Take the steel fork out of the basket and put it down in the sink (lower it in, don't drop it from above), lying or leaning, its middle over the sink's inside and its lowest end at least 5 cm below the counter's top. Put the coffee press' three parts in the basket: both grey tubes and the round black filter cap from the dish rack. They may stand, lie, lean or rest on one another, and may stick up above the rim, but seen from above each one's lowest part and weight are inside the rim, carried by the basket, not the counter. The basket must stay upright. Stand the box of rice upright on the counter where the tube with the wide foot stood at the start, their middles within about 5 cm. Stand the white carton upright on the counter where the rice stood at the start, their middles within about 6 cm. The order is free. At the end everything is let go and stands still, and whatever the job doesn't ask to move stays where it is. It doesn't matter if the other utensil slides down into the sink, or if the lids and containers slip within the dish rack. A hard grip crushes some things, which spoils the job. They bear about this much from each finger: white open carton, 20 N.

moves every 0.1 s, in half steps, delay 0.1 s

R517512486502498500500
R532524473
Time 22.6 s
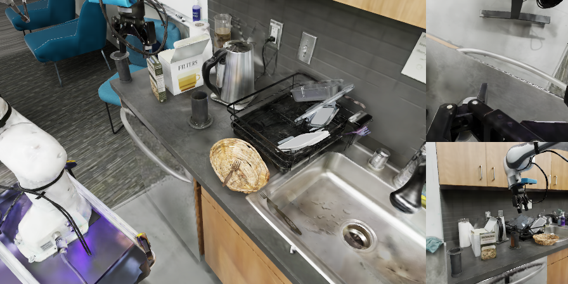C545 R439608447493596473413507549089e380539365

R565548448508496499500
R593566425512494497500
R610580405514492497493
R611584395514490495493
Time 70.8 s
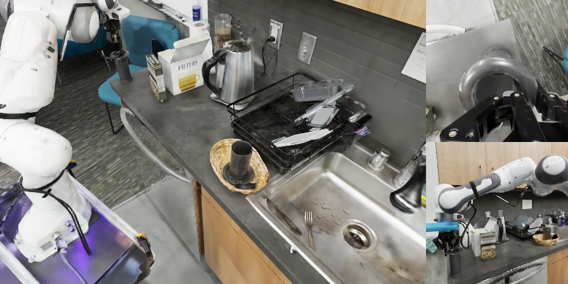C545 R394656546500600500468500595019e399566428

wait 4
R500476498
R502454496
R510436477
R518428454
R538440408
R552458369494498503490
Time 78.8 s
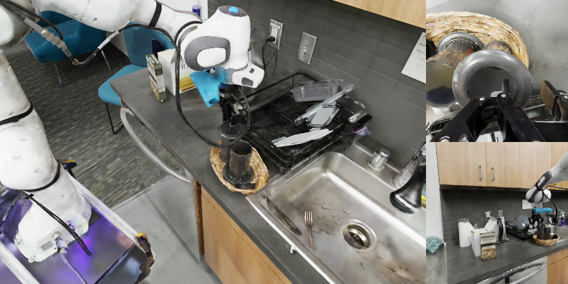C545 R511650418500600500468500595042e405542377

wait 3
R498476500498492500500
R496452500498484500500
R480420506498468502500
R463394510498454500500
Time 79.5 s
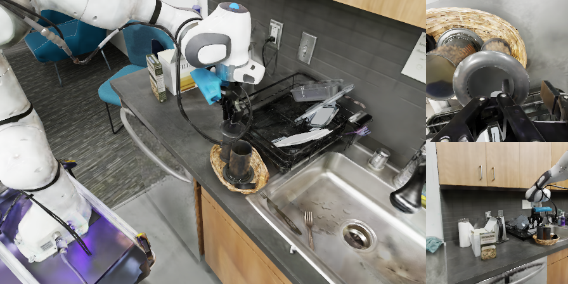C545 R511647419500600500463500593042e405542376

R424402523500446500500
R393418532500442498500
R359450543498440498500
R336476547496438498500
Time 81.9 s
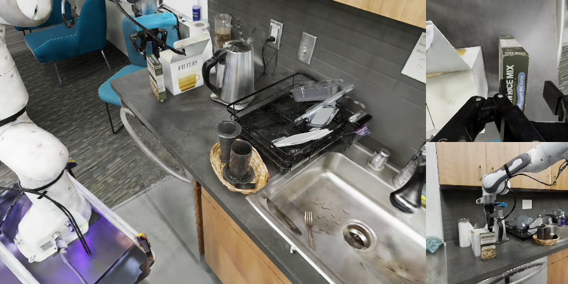C545 R440636502498600501410498457048e396543393

R510496497
R508498495
R506498495
R504500496
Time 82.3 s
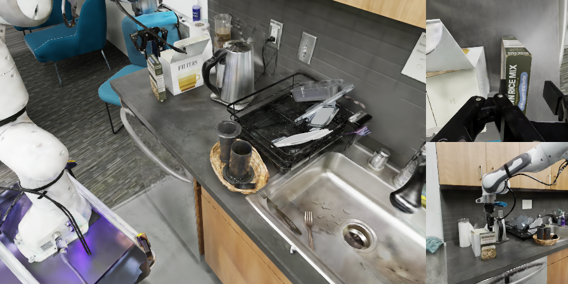C545 R440635502500600500411500455048e396543393

R504500498
hold
hold
hold
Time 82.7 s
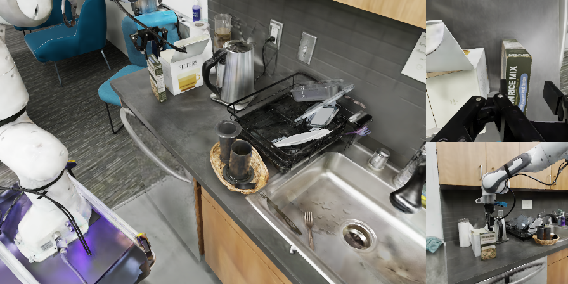C545 R441635501500600500411500454048e396543393

hold
hold
hold
R496508516500504500500
R493514533500506500500
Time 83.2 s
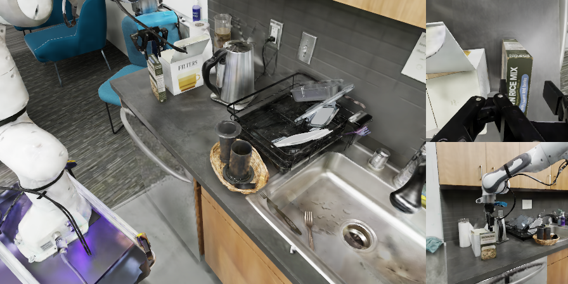C545 R441635501500600500411500455048e396543393

R493532535500506500500
R495550531
R498558522
R502558518
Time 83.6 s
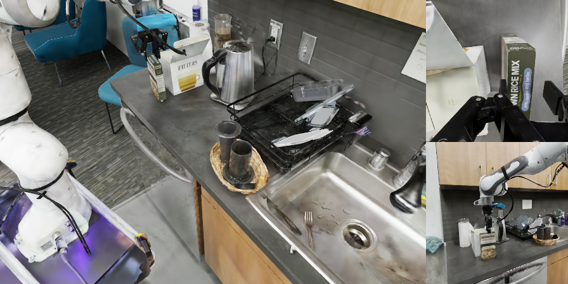C545 R440640504499600498410499457048e398545396

R501550514
R499544510506500497500
R498530504506500497500
R496518502506500497500
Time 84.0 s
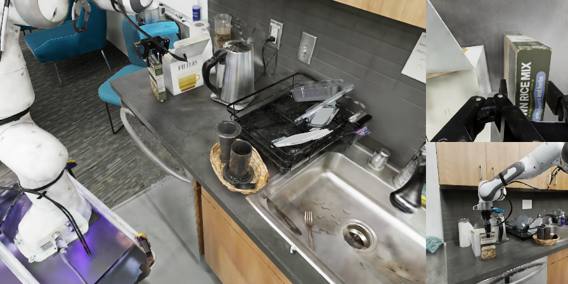C545 R440647506499600498410498457048e400546400

R498508500506500495500
R498504500506500495500
R498504498506500495500
R496504498
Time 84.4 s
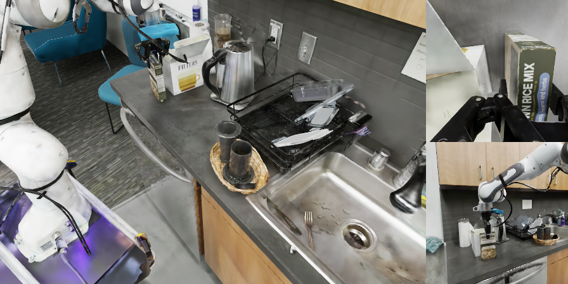C545 R440648507499600498410498457048e400547400

R495504494
R495500492
R497496492
R499494494
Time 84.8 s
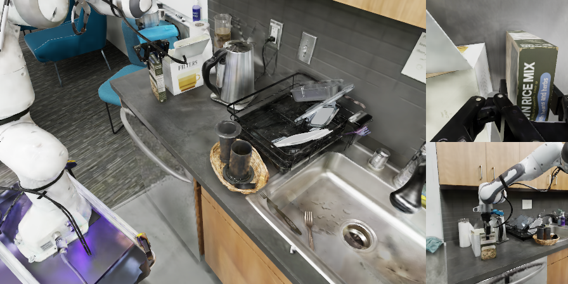C545 R440649507500600500410500457048e400546399

R502494496
hold
hold
R500504502
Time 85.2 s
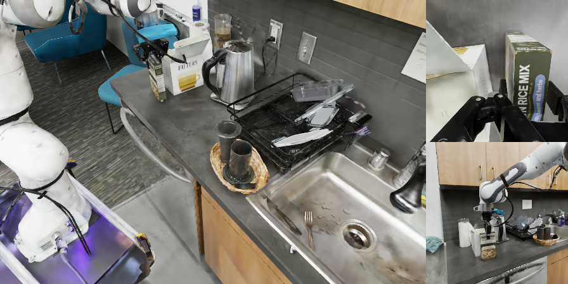C545 R440648506501600501409501458048e399546398

R500504504
R500502504
R500502504
R500502504
R500502504498500502460
R500502504498500502460
R500502504498500502460
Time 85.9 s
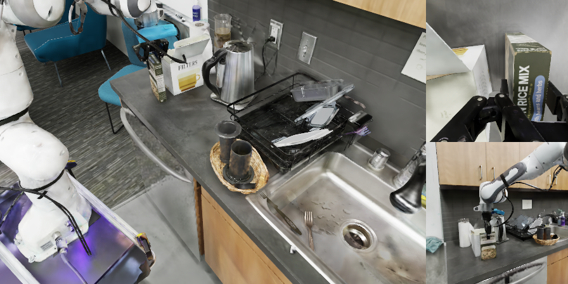C545 R440648506501600500409501458041e399546398

R500502504498500502464
R500502504498500502472
R500502504498500502474
R500502504498500502474
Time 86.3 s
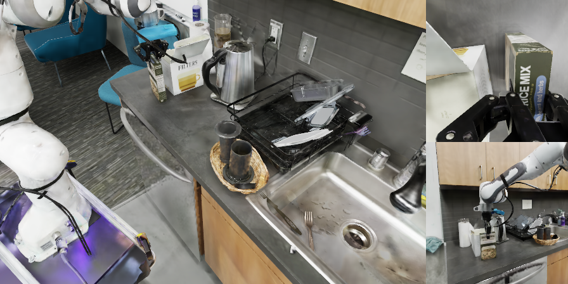C545 R440648506501600500409501458026e399546398

R500502502500500502474
hold
hold
hold
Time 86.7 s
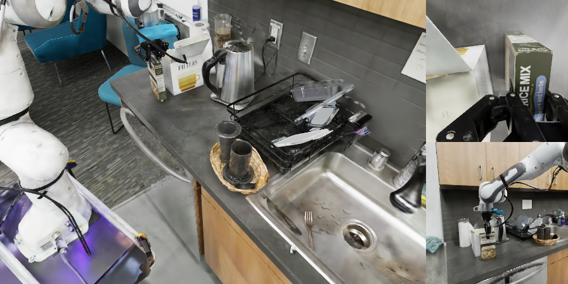C545 R440648506500600500409500458026e399546399

hold
R498478500500504500490
R498454500500508500490
R498426482500514500490
R498402462500520500490
R500410416502524500490
R500424375502526498490
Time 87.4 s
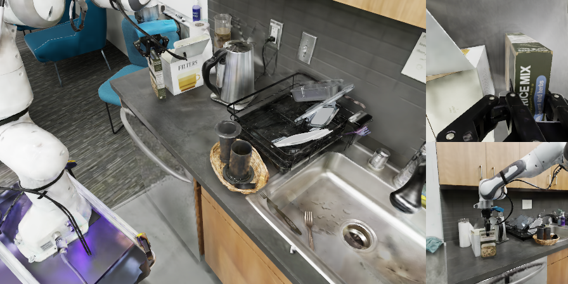C545 R441642505499600499407499463026e398545397

R505450337502528498490
R508470308500530498490
R531484314502532498490
R552488328502532498490
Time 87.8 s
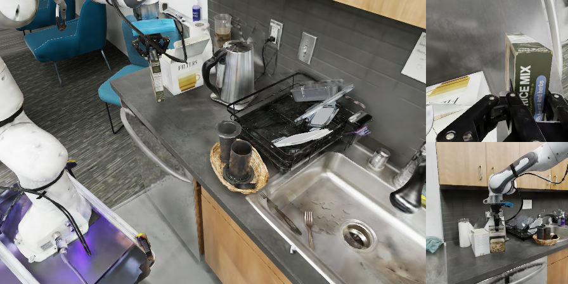C545 R444636487499600499403498475026e393541385

R590490371504532496490
R620494408504532496490
R643496444506528495490
R658500467504524496490
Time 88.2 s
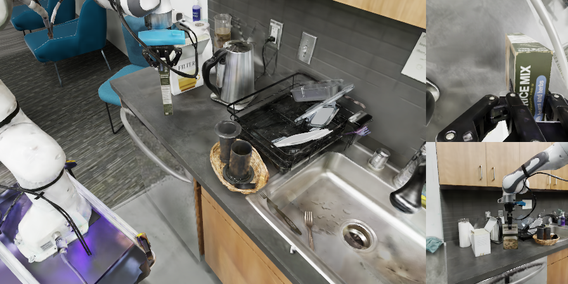C545 R458636469498600498400498492026e390539377

R649508480502520496490
R637516487502518496490
R602522491502514496490
R571520489502510496490
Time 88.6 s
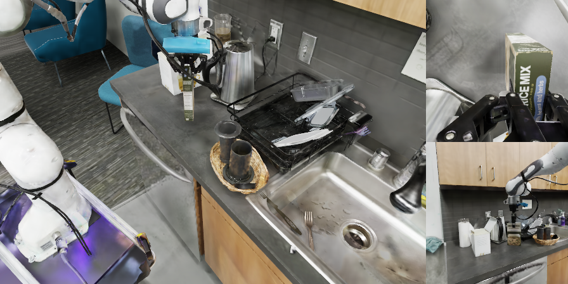C545 R479639463498600499400498505026e398541381

R540506494502506496490
R520492498
R510482501
R508478501503500494490
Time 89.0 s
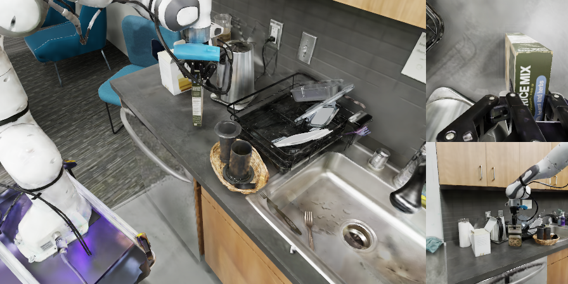C545 R485643462498600499400498509026e402542385

R506480499503500494490
R504484498
R499488494
R497492494
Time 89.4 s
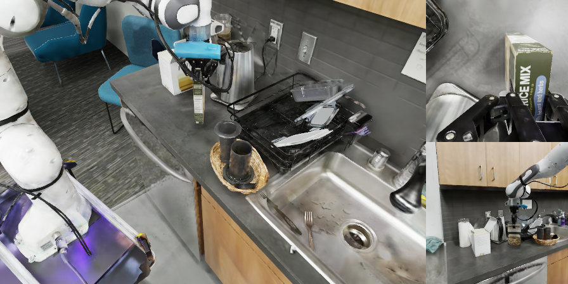C545 R486642463499600500400499509026e402542385

R497496492
R495502492
R495504492
R496506496
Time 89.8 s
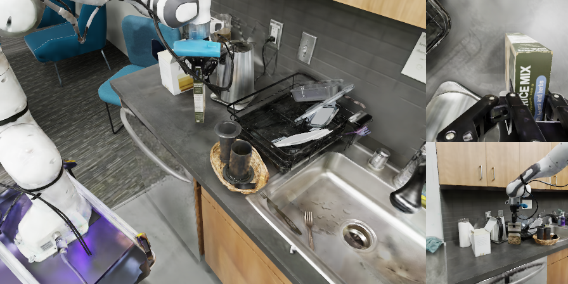C545 R486640463500600500400500509026e401542384

R498504498
hold
hold
hold
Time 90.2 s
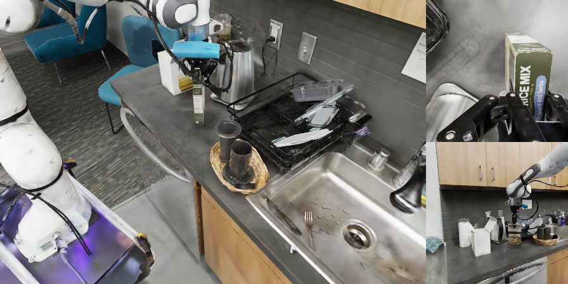C545 R486641462500600500400500509026e401542383

hold
R500514500
R500530500
R500542500
R500548500
R502536502
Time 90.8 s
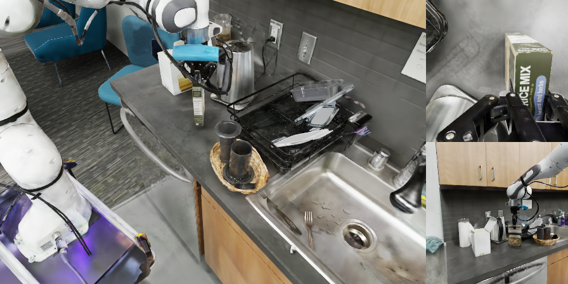C545 R485644462501600501400501509026e401542383

R504524504
R507514505
R507508507
R507508507498500502534
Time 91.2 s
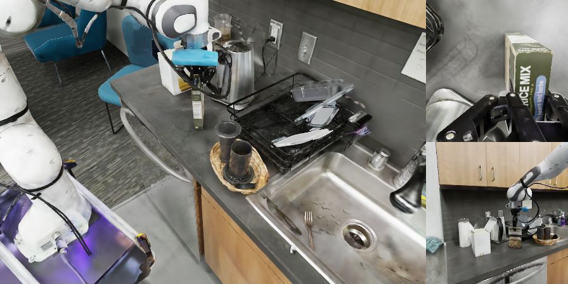C545 R485647462501600500400501509026e401542384

R507508505498500502534
R507506505498500502534
R507502505500500500526
R504500504500500502517
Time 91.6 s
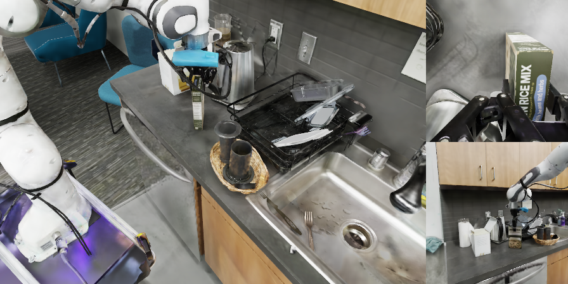C545 R485648462501600500400501509047e402542384

R502502502498500502508
hold
hold
R496500498
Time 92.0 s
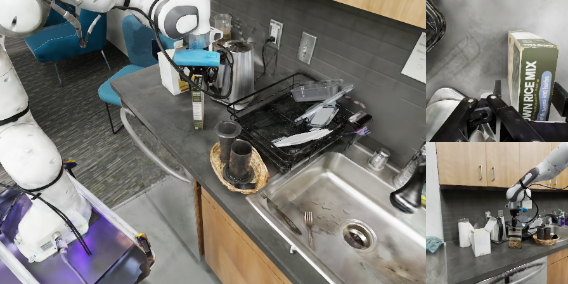C545 R486648463501600500400501509060e403543385

R496498496
R496496496
R496498498
hold
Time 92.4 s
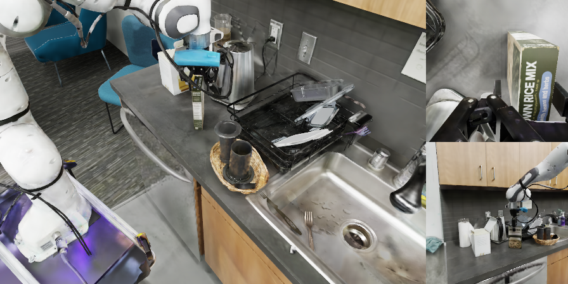C545 R486648463500600500400500509060e403543386

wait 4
R498472500504502498500
R498446500506506495500
R491396513511512491500
R480356522515518487500
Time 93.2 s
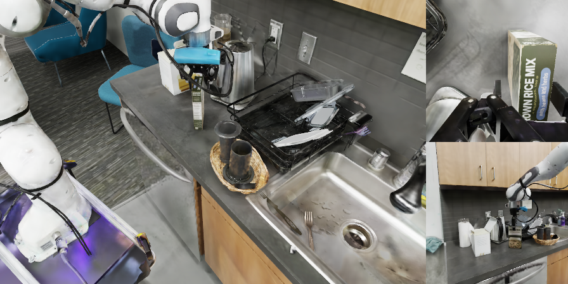C545 R487645463501600500401501510060e402542384

R458340550517522484500
R437342574519522484500
R421368602517522484506
R415392618517522484506
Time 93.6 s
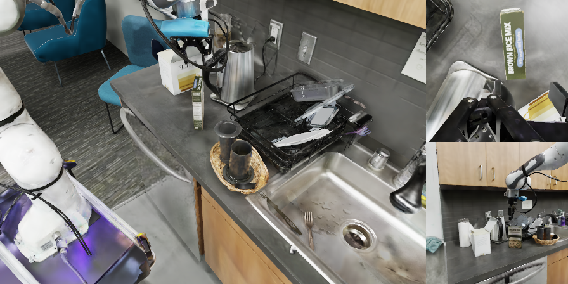C545 R482622472509599509402507521061e395540379

R420416632514524483509
R427430639516526482500
R448462655516524482509
R470488672516522482505
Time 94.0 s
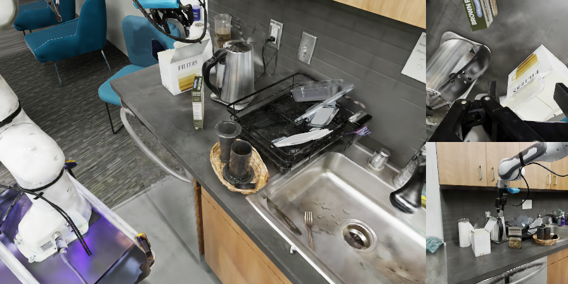C545 R468607491518597516406512533071e391540380

R499536681511516489508
R519570685507510493500
R543602679504506496507
R556618674
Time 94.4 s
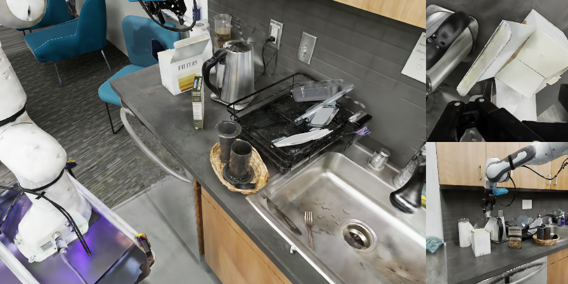C545 R463610513524595518410515541079e397543392

R564626665504502498506
R563628659
R560616643504500498505
R554602632504500496500
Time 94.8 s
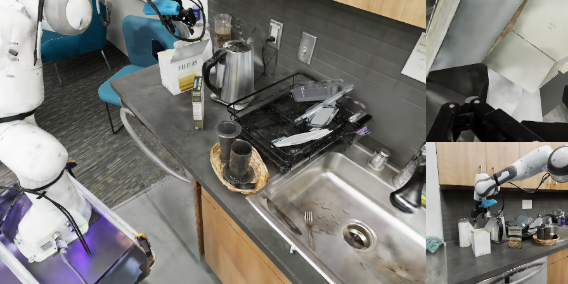C545 R471629533524596518410515542086e408555411

R544574606505500493500
R534550585505500493500
R521524558503500494500
R516506539503500494500
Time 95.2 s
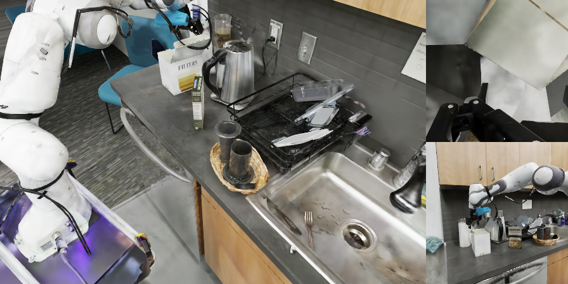C545 R476642546523595519410514542087e414568423

R510498523501500494500
R507498513
R505500508
R503504506
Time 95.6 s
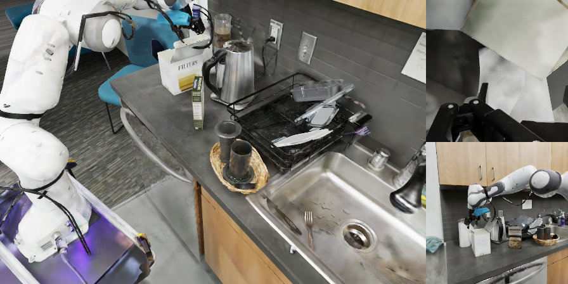C545 R477641549524595520410514542087e415571425

R501504506
R500504504
hold
hold
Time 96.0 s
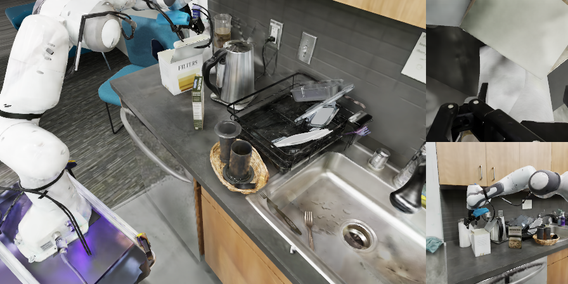C545 R477642550526595520411516542087e414571426

hold
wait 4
R485516493
R473530486
R479556492
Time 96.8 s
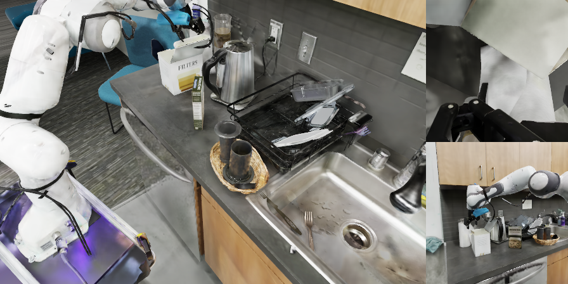C545 R477643550526595519411516542087e414572427

R492576499
R502576502502496500500
R511572505
R501550488495498513500
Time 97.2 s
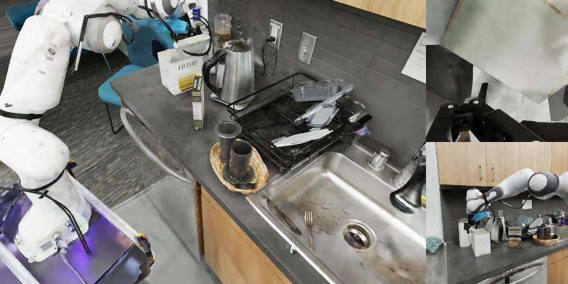C545 R476652550525595517411516542087e415573427

R491528471486498523500
R473508452479498534500
R457494448476496540500
R440492443479494538500
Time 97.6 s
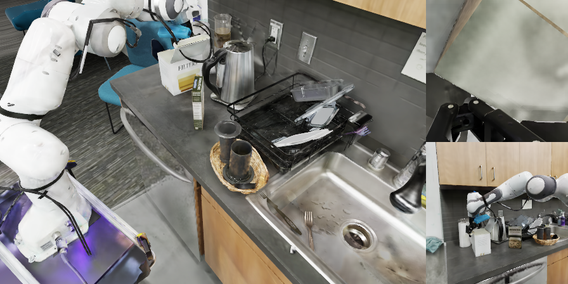C545 R474658544517598508410512542087e416576429

R428496442485494534500
R418502437494494523500
R411500424498494516500
R403496409501494510500
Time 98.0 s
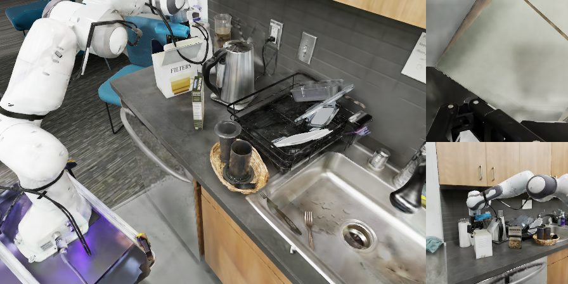C545 R467658537504600499409504541087e417574427

R398492399503496508500
R411492404505498506500
R422492413
R446496435
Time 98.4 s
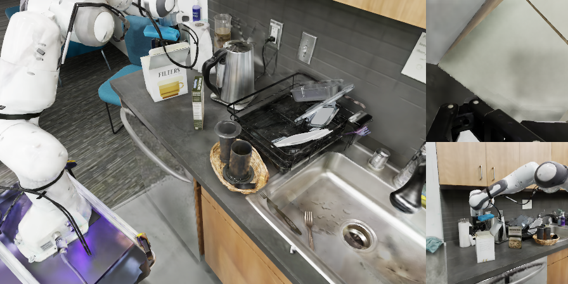C545 R456657527501600498408502539087e413564420

R463498453504502504500
R477500470506502503500
R482500482506502503500
R485500487506502503500
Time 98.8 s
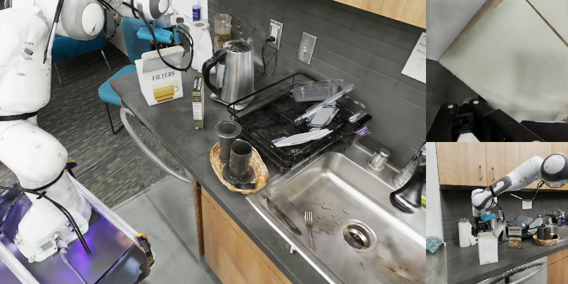C545 R452657522502600497408503539087e410558415

R485500487506500503500
R485500487
R487502487
R489504491
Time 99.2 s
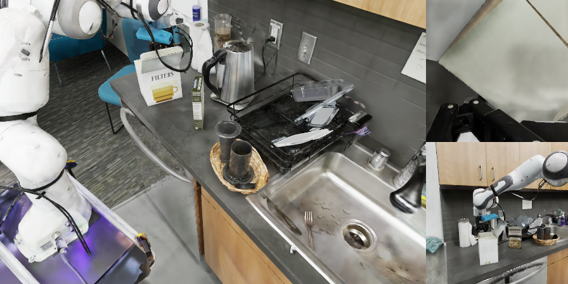C545 R451656521501600500408501540087e410557413

R493504495
R498504500
R502504502
R502504502
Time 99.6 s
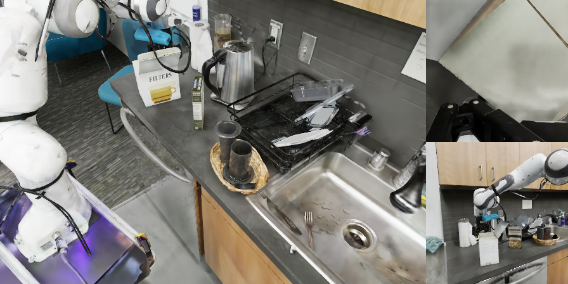C545 R449657520500600500408500540087e409556412

R504504504
R504502504
R504502504
R504502504
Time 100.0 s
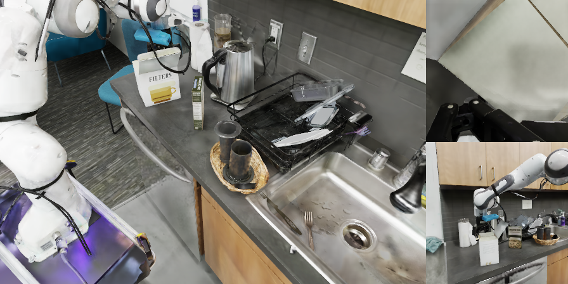C545 R449657520500600500408500539087e409556412

R502502504
R502502504
R502502504
R507484515
R513466527
R511426527
R506396520
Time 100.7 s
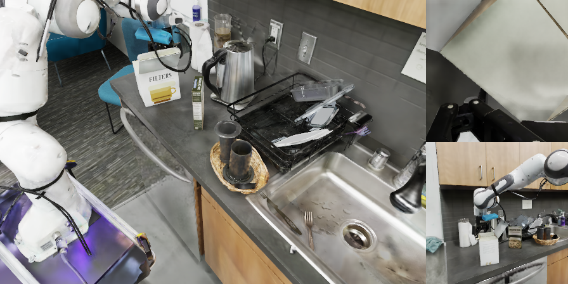C545 R451655521500600501408500539087e409556412

R495380507
R484374498
R479394488
R476414484
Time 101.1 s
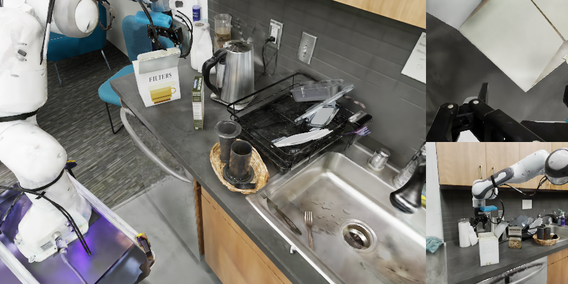C545 R451640524500600501408500539087e408555411

R481448486
R487472489
R489486491
R491492491
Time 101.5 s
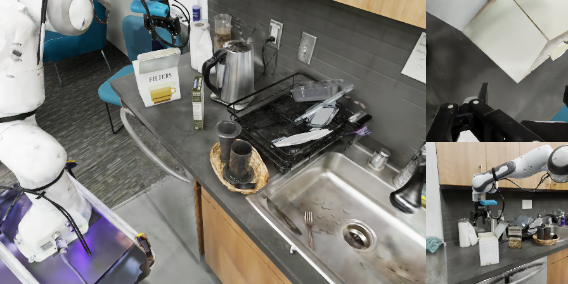C545 R450632523500600502408500539087e407554409

R491492493
R491492493
R493490495
R496492496
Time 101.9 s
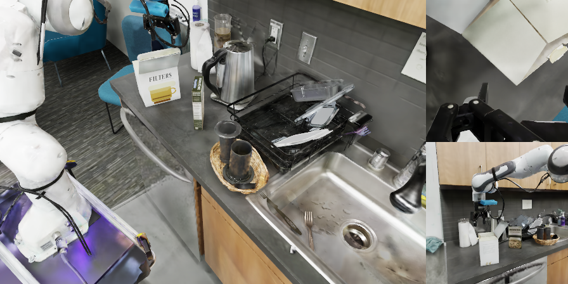C545 R449632522500600500408500539087e407554409

R500494498
R502496498
hold
hold
